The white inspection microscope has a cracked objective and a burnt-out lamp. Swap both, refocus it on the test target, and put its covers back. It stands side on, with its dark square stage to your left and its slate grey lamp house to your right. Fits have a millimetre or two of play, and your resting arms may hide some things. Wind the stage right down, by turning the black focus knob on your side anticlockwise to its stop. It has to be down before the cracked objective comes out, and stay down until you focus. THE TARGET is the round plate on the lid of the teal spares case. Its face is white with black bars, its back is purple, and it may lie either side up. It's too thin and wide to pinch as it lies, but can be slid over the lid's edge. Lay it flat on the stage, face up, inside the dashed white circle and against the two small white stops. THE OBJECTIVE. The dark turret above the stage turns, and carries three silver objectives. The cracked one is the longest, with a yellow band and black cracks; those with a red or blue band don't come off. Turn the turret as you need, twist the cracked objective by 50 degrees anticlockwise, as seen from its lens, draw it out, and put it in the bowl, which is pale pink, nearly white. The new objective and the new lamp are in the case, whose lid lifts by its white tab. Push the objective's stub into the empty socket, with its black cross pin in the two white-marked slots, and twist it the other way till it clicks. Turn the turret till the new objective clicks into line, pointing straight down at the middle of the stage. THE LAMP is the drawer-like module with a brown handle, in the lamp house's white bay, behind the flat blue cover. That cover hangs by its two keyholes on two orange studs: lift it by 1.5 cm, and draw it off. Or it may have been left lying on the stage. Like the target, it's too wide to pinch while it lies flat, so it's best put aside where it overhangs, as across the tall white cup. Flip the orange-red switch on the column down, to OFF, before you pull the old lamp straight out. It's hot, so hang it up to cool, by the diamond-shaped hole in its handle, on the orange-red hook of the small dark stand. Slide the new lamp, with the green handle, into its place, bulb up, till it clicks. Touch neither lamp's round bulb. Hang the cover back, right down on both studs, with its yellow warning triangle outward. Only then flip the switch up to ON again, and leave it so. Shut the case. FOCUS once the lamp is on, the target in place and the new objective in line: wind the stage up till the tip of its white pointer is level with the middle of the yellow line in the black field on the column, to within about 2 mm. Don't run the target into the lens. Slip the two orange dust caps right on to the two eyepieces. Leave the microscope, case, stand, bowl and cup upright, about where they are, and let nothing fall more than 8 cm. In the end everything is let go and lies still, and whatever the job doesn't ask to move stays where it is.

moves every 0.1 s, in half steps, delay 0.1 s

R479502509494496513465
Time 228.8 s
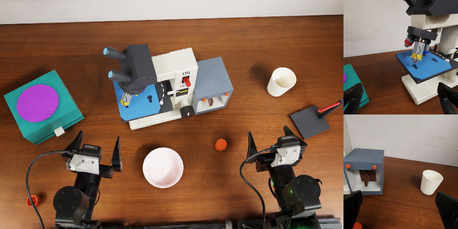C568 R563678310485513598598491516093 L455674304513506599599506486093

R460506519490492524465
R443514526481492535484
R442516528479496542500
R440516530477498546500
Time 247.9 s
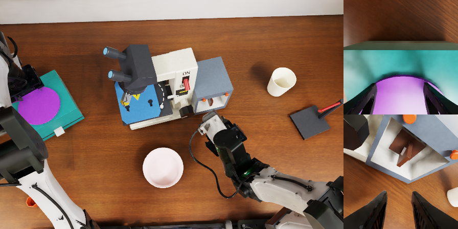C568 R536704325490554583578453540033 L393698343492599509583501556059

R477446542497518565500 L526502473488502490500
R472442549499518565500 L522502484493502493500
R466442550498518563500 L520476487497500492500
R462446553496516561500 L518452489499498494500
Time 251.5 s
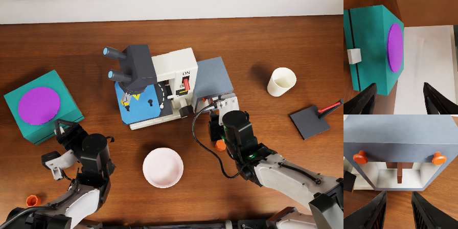C568 R534700333478557579596500526033 L423690313427522564487403519059

L493508481508482499500
L496496488508490501500
L501494494506494501500
L503500495
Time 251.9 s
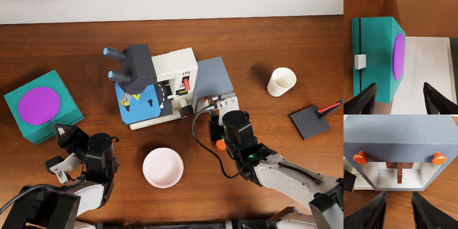C568 R534700333478557579596500526033 L422692311421520558485402514059

L505498495
L504498497
hold
hold
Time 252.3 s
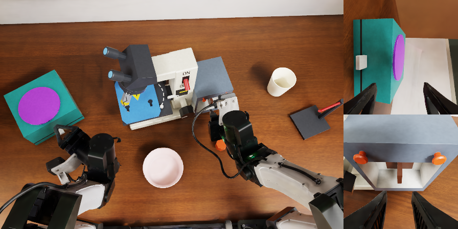C568 R534700333478557579596500526033 L422692311420520557485402514059

hold
R496508515 L486498510492506489460
R493516530 L469498519484512478460
R490528540 L460488539491518467463
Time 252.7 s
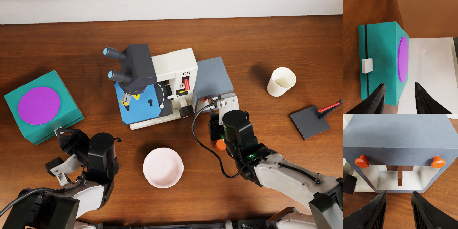C568 R533699334478555580596501526033 L421694309420525555485404522028

R490540540495498497500 L464488554494524461481
R488540540 L470498562490528461500
R486540541498494498500 L474498565492528465500
R490532526496494499500 L477500573498526474500
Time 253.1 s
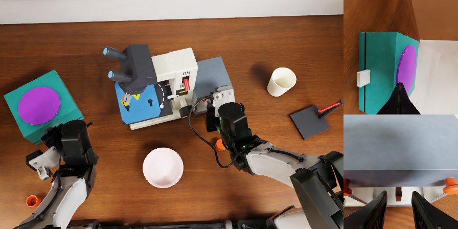C568 R532702341479554581597501525033 L411693313428543554469410531000

R493526509493494497500 L479506572497522484500
R494520501493494497500 L481516568496518490500
R494520499494494499500 L480510562499514496500
R496522499493494497500 L482504550500510498500
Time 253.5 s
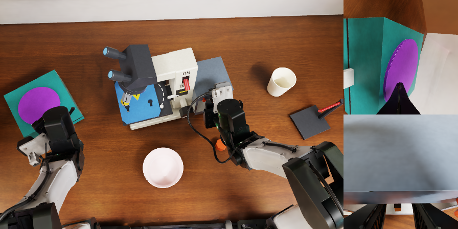C568 R531703344479553582597501525033 L407694322435550558464413534000

R496522499493494497500 L484506539500508500500
R498516498496496499500 L483506535500506500500
R498510498 L483508531
R500506498 L488504524
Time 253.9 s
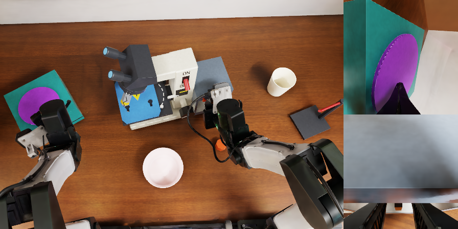C568 R531706344478555580596500526033 L405696327436551558464414535000

L491504518
L492508515
L492510513
L494516511
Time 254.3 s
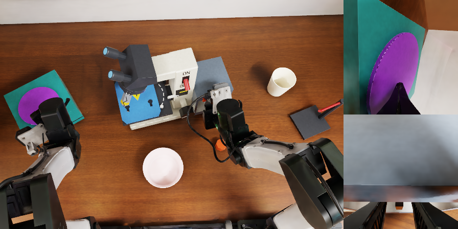C568 R531706344478556580596500527033 L404697329436550559464414535000

L493518509
L495518507
L496516503
L496516501496504499500
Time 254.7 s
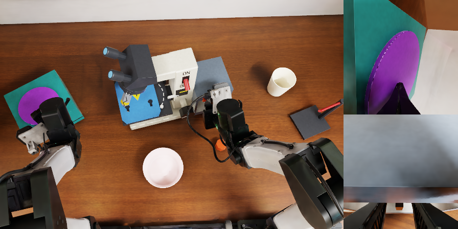C568 R531706344477555580596500527033 L404698330436549559464413533000

L496516501496504499500
L496516501496504499500
L496516501496504499500
L500516500496504499500
L502514498496504499500
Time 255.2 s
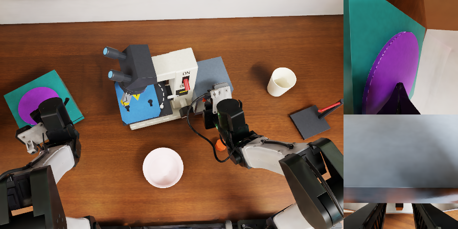C568 R531706344477555580596500527033 L403698331436548560465413533000

L501514496
L501514496
L503514495
L503512495
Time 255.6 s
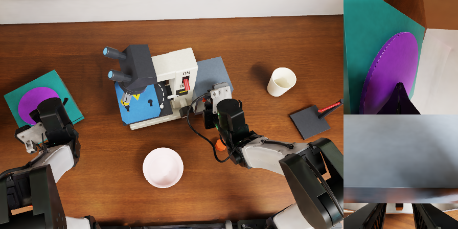C568 R531706344477555580596500527033 L403698331436548560465412533000

L503512495
L503512495
L503512495
L503512495
L503512495
R500502498498500498467 L503512495
R500502498498500500467 L503512495
R500502500500500500490 L503512495
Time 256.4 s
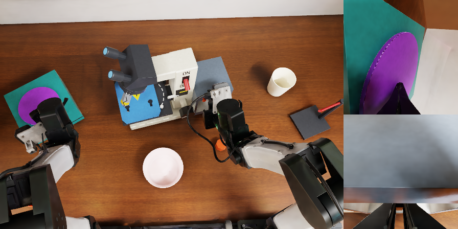C568 R531706344477555580596500527009 L403698331436548560465412533000

R500502500500500500493 L503512495
R500502500498500500492 L503512495
R500502500498500500492 L503512495
L506510489
L509510482
R504500489 L513510478
R507500481 L517510471
R511500466 L519510468
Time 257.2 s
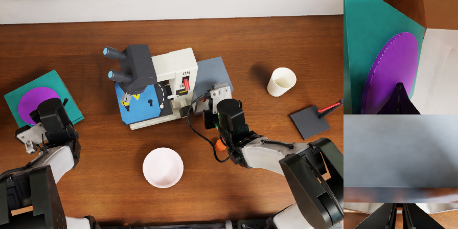C568 R531706344477555580596500527008 L403698330437548561465412533000

R513500453 L519508468
R516500437 L519506467
R523500427 L519506467
R523494419 L519506468
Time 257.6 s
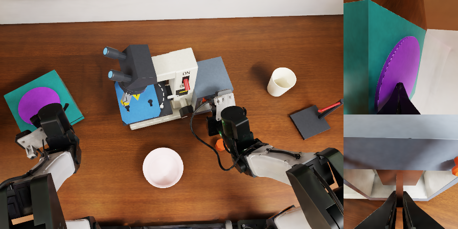C568 R533706337476556580596501528008 L404698327437548561465412533000

R523490419 L521506470
R523478419 L521506468
R524462425504504499492 L521504468
R535446454496500499492 L518504475
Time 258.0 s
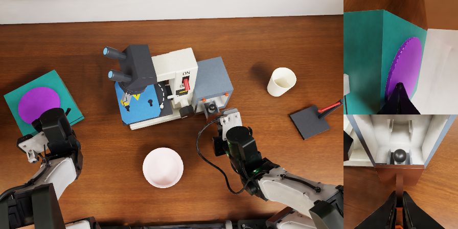C568 R537707322477561576596500529008 L406698324437548561465413534000

R548450474483498495492 L513504482
R552450494475492496492 L510490484
R536430512476484502492 L510476486
R531416515477478506492 L513462492507494505500
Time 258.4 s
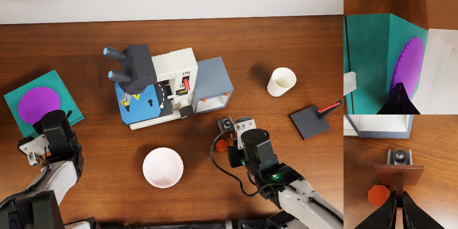C568 R550707312485577561597499525008 L407698322438550560465413536000

R532416509474476504492 L517448505518492509500
R534414513476474502492 L534450486526488522500
R539416518476474500492 L544450462533482531500
R522434525490476500492 L527456457527478526500
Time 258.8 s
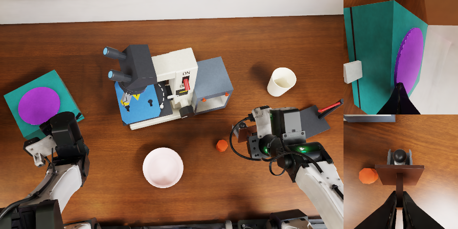C568 R560698310484591538596506527008 L413697321437546563470411534000

R524442533493476497492 L522462450526474524500
R533446529487480494492 L530460448536474524500
R544448531487482492492 L539472443534474525500
R553448542488482488492 L514484451519474517500
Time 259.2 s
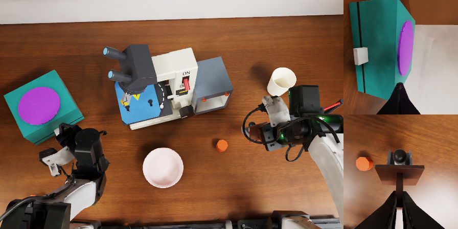C568 R567692311483596521594509531008 L422695316431529567480404522000

R564452544485482484492 L492480465512476510500
R562460545487484484492 L487468480517480503500
R570468545489486480492 L494468489516486501500
R578470542484486478492 L497470492516490499500
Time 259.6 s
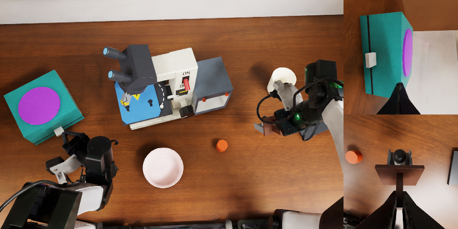C568 R576688317487599507593510534008 L423696311425525562485403521000

R582472541484486476492 L497470494516490499500
R562476532493488481492 L497474496514492500500
R555478525495490483492 L498482498510494500500
R550478520493492485492 L500488500508498499500
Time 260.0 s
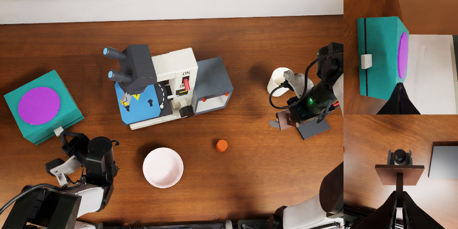C568 R586686321494600495593508536008 L423694310423522560485402516000

R552480522493492485492 L500492502
R547484517496492487492 L503496504
R539482516498492488492
R533482513498494488492
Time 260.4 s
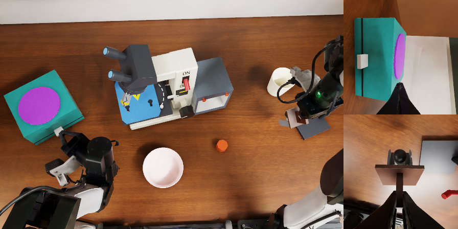C568 R592685323498599489593506537008 L422693310422520560484402513000

R529484514498494490492
R528484512498494490492
R528484512498494490492
R528484512498494490492
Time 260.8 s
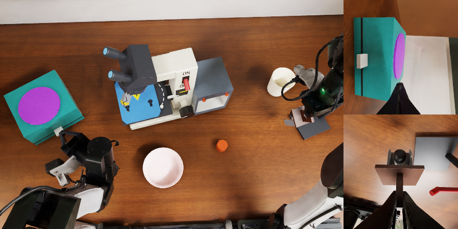C568 R596685324501599486593505537008 L422692310422520560484402512000

R522484511499496492492
R518486509501496494492
R511486508503496493492
R509486507503494493492
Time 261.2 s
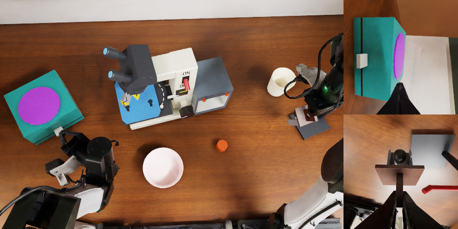C568 R598685324502599484593504537008 L422692310422520560484402512000

R509486507503494495492
R507486507503494495492
R507488507503496495492
R505492503
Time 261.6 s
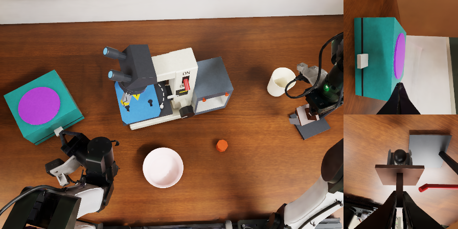C568 R598684325503599485592503538008 L422693310423520560484402513000

R502496502
hold
hold
hold
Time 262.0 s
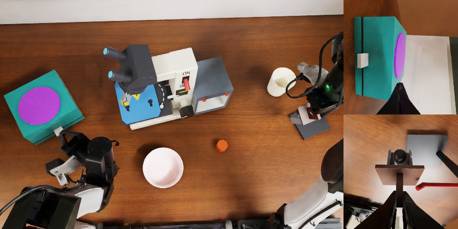C568 R599683325505599485592501539008 L423693310423520560484402513000

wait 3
R513500504498500498492 L493498509488510502540
R526502508495502495492 L486496516474522504540
R523506506 L484488527469530507540
R516512501 L486478539469536507519
R523510502 L491476546467542509509
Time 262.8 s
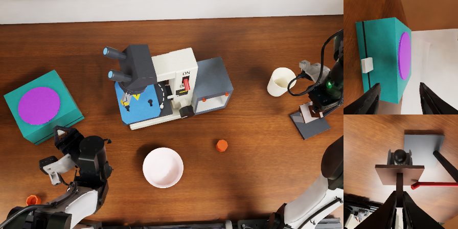C568 R601683326506599484592500539008 L420694311428528563487405528053

R528510508 L492472550467544509500
R532512509 L492466552467546511500
R532514509 L492460552468546513500
R530516509 L490454550468546515500
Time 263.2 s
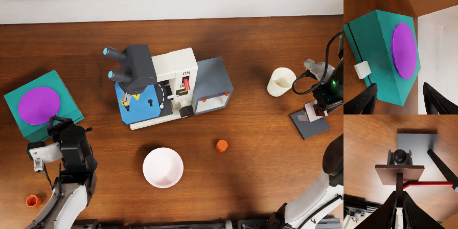C568 R604683328507598484592500538008 L417693317439541568496413549058

R532516511 L488448549470546515500
R534514513 L484444549470546517500
R536514512 L479440548470546517500
R524514508 L476442549470544517500
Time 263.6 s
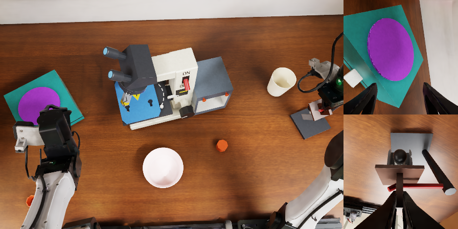C568 R609684329507598484592500538008 L414687323451553569511425565058

R513514504 L473448545468544515500
R507510503 L471450545468544515500
R506510501 L467450544470544515500
R507510503 L463454545470544515500
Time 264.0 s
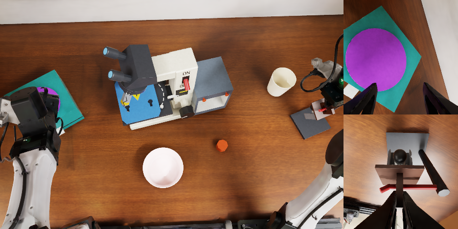C568 R611685330507598484592500539008 L409681329462565566528441575058

R504510501 L461458545470544515500
R504508499 L457468546468544515500
R504504499 L455474544468544515500
L454486542468542513500
